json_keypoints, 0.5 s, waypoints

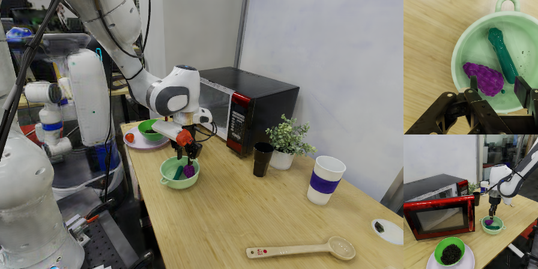R 461 53 98, -3 3 -100, -15 99 3, 50. Camera 56 -472 596, 59 63 -50, 74 -68 1
{"arm": {"points": [464.7, 49.3, 217.7, 466.0, 18.4, 96.7, 455.5, 87.3, 99.1]}}

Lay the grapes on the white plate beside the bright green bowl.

{"arm": {"points": [471.7, 65.2, 208.7, 491.7, 36.9, 88.7, 451.7, 93.7, 88.7]}}
